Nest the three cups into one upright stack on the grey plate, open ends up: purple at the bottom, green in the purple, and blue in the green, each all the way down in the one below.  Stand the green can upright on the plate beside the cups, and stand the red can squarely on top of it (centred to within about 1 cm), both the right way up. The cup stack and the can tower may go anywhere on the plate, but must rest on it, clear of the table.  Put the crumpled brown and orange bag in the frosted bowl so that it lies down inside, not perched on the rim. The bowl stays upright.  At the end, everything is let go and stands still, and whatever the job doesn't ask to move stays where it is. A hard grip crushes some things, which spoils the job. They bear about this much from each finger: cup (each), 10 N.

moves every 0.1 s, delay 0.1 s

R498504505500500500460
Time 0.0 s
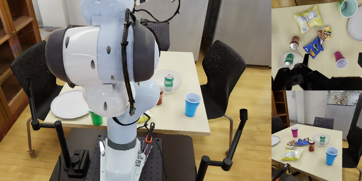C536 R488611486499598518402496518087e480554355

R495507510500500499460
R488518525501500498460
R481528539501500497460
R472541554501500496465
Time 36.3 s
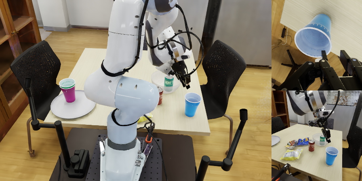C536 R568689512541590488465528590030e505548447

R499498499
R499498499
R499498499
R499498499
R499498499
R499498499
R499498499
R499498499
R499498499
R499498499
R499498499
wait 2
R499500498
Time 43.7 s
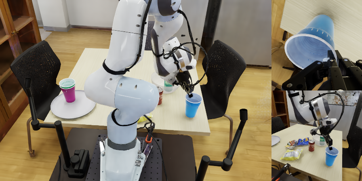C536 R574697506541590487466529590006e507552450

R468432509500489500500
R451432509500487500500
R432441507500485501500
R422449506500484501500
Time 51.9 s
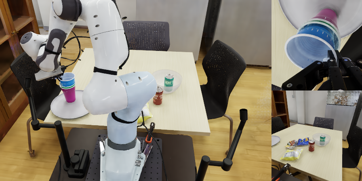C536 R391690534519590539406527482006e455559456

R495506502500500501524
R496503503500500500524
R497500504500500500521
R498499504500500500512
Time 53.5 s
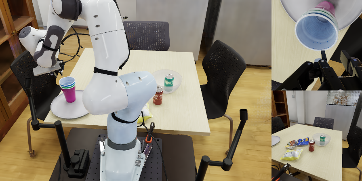C536 R392679537517591539404525484041e459555452

R591463504494506502540
R603478501493507503536
R604487499493507505527
R603493498493508506518
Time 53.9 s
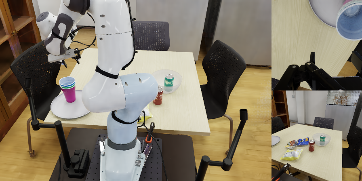C536 R418671543518593532403522491077e469547446

R600495498493508506509
R598498499494509507500
R596499500494509507500
R595501501494509507500
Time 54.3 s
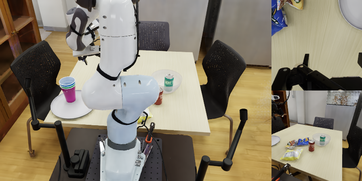C536 R449671546516596524401517500086e478544443

R594502502494509507500
R592503503494509507500
R591504505494510507500
R590506506494510507500
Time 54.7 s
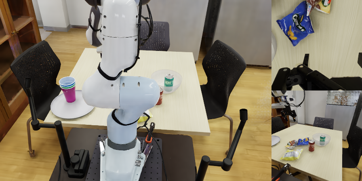C536 R479673548513598516401511510086e486544443

R589508509494510507500
R589512512493509507500
R588515515492509507500
R588517517493508507500
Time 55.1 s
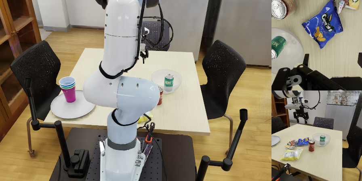C536 R508675549509599509402507520086e494546446

R587519518493508507500
R587523519494507507500
R587525520494507507500
R577530519495506506500
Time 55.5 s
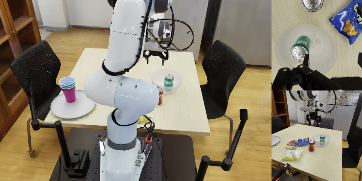C536 R536680552505600503404504529086e503553454

R567534519496505506500
R543533515497503505500
R524530512498501505500
R508519509499500504500
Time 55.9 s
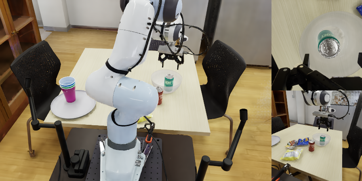C536 R554689555503600500406502533086e511562461

R500509506499500503500
R498500504499500503500
R497497502
R497496501
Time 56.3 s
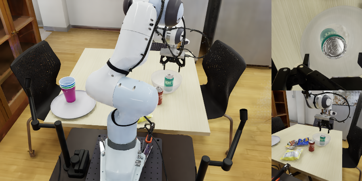C536 R555692557502600500406502533086e513566464

R496498500
R496499499
R497500499
hold
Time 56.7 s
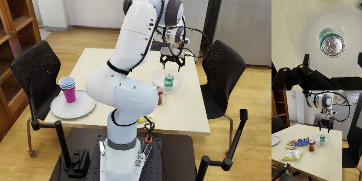C536 R554692557500600499406500533086e513566464

hold
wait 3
R501504503
R500508506
R500520507
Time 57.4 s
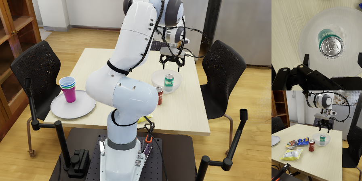C536 R554692557500600499405500533086e514567465

R500531508
R500538506
R501541507
R502536506
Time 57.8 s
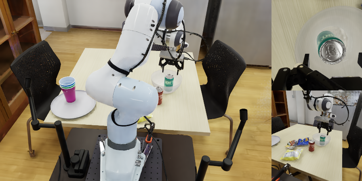C536 R553701557498600497405499532086e515571467

R502530506503500499500
R501520502503500498500
R500513499503500498500
R500506499503500498500
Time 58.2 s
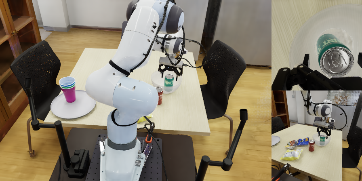C536 R552709557498600498405499532086e516575470

R500502499
hold
hold
hold
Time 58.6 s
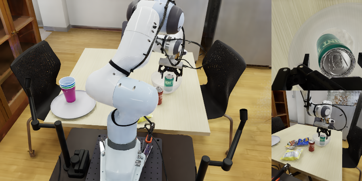C536 R552709558499600499405499532086e516576470

R500500497
R500499497500500499460
R500497497500500499460
R501496498500500499460
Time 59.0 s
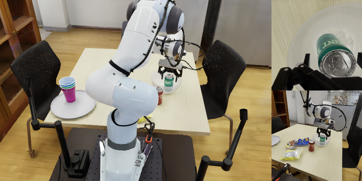C536 R552711557499600500405499532074e516576470

R501496498500500499460
R501496498499500500460
R501498499499500500460
R501497500500500499460
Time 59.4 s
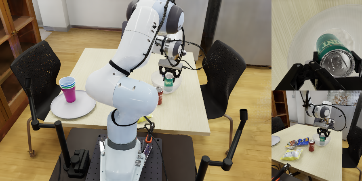C536 R552710557499600500405499532058e516575470

R501497500500500500460
R501497500
R501498500
hold
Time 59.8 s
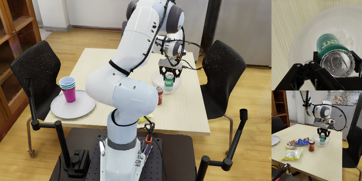C536 R552709557499600500405499533058e516575470

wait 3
R498494497
R497488493
R497469493
R497453493
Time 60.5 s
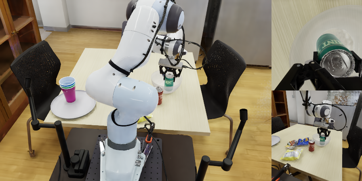C536 R552707556500600500405499533058e515572468

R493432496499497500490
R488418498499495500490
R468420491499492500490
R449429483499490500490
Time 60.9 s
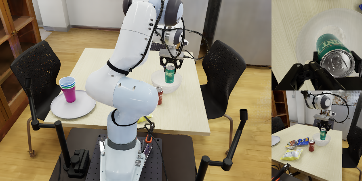C536 R551686557500600500405500530054e511562461

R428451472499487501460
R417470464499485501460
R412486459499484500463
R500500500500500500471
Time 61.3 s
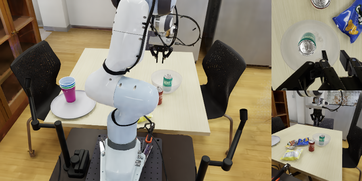C536 R528672550499600499401499517019e503551452

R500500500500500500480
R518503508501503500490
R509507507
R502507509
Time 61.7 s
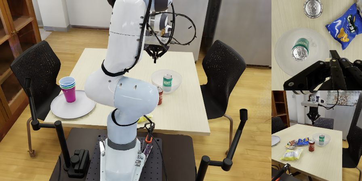C536 R528670548500600499402500518000e500548448

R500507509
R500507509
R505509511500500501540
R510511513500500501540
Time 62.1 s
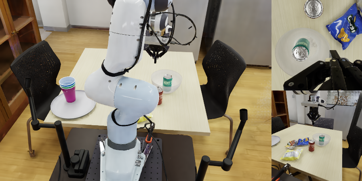C536 R528671548500600499402500518002e501549449

R525516519500503501540
R540520523500505500540
R554530528500509500540
R563540532500511500540
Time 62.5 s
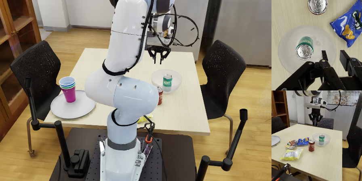C536 R536674551500600499402500522038e504553453

R553550530500510501540
R540556527500510501539
R522549522501507501531
R510539519502505501522
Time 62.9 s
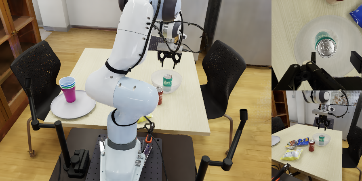C536 R550688555500600498404500529074e510562461

R503523516502504501513
R502510513502503501500
R501503511502503501500
R501501510502503501500
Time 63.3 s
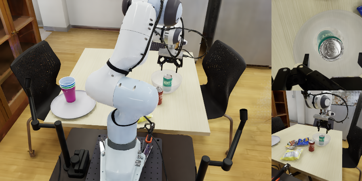C536 R551693557500600498405500530087e512566465

R500502509502503501500
R500503507501503501500
R500503506
R500503505
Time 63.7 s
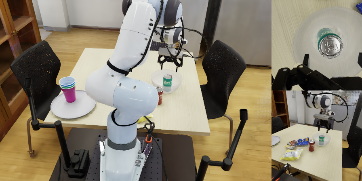C536 R551693558499600499405499531087e513567465

R500503503
R499502502
hold
hold
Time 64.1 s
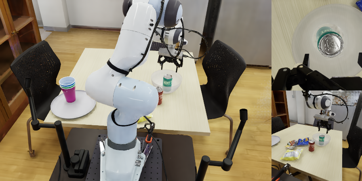C536 R551694559499600499405499532087e513568466

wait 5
R500499498
R500499499
R500499499
R500499499
R500499498
R500499498
R500499498
R500499498
R501503500
R501507502
R502518503
R502530504
R502538504
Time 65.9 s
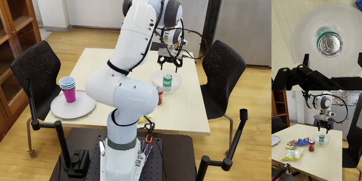C536 R550696559499600499405499532087e513569467

R502542505
R503538505
R503532505
R503523503
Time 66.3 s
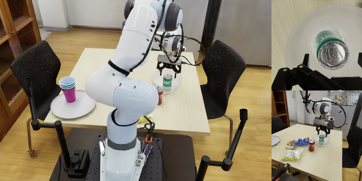C536 R550707558498600498405499532087e514573469

R502516500
R502510500
R502506501
R503505501
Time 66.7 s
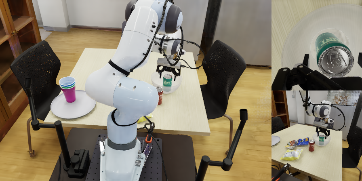C536 R550709558498600499405499532087e515575471

R502505501
R502505500
R502504500
R502504500501500499460
R502504500501500499460
R501502500500500499460
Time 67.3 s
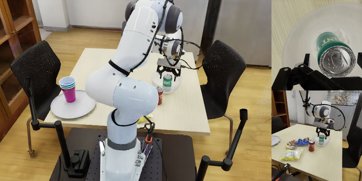C536 R550710558499600500405499533075e515576471

R500501499500500499460
R499499500500500499460
R500499500500500500460
R500499500500500500460
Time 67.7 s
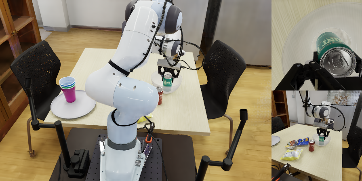C536 R550711558499600500405499533058e515576471

R500499500500500500460
hold
R499493496
R497487493
R497468492
R497450491
R493426495500497500490
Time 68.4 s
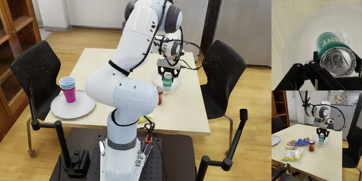C536 R550708558500600500405500533058e513573469

R488409495499495500490
R468409486498492501490
R450416476498489501490
R429437465498485501490
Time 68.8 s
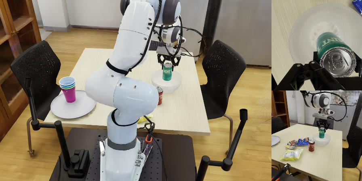C536 R545685560500600502404500529058e508562462

R418455456497483501490
R412472451497482500490
R412481449498481499490
R415487451499480499490
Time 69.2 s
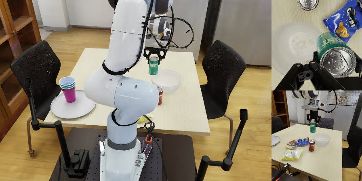C536 R519676551498600499401498515058e499551452

R417490454500480499490
R419493456501480498490
R420495458501480498490
R420497460502480498490
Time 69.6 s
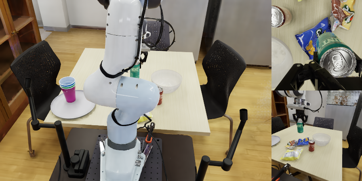C536 R492677540498600498400498496058e491545445

R420499462502480498490
R421500463502481498490
R421502465502481498490
R422503466502482499490
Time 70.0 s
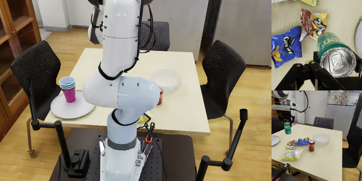C536 R465680529498600498403498476058e484543441

R422505468502483499490
R422508470502484499490
R421510471502485499490
R421517474502487499490
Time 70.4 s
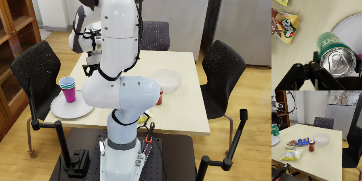C536 R440684519499600498408498460058e478543441

R422522476501488499490
R434528482501490500490
R444531489500492500490
R463527500500495501490
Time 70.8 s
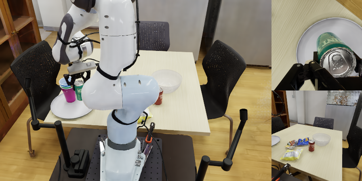C536 R419692509500600499413500450058e473546445

R477523508
R489513513
R494505515
R495499513
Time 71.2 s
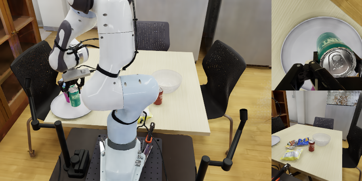C536 R415698508499600497414498449058e470550451

R495496512
R495495511
R496495510
R496496508
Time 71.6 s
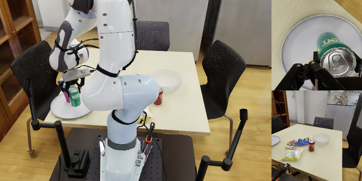C536 R414698509499600498414498449058e470550452

R498498505
hold
hold
R502501499
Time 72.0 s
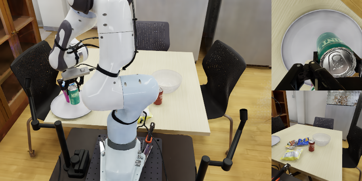C536 R413697511499600500414499448058e469551452

R502500498
hold
hold
hold
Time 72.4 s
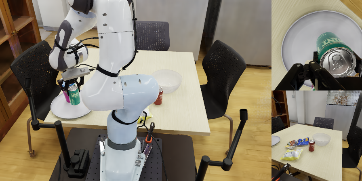C536 R413698511499600499414499448058e469551452

hold
R500502504
R499506507
R499515509
R499524508
R498529505
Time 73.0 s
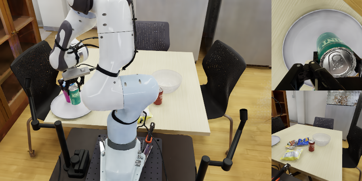C536 R414699512500600499414500448058e469552454

R497531503
R496527503
R496522502
R497516500
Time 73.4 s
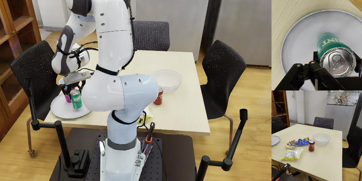C536 R415707512501600497414500448058e467556458

R499511498
R499506498
R498503499
R498502499
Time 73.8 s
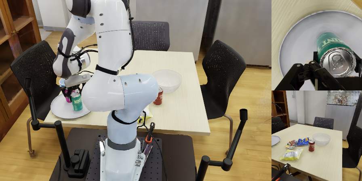C536 R415709512501600497414500448058e466558460

R498502499
R498502499
R498502499
R499502498502500501529
R500502497501500501529
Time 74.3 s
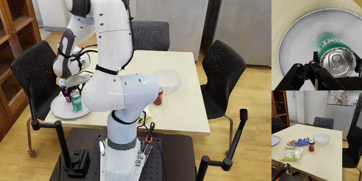C536 R414710512500600499414499448058e466558460

R501501498500500500529
R501500498500500500522
R502500499500500500513
R502500499
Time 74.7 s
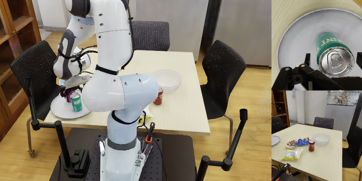C536 R414710512500600499414499448087e466558460

R502500499
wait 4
R502491497
R505484494
R506464493500501500500
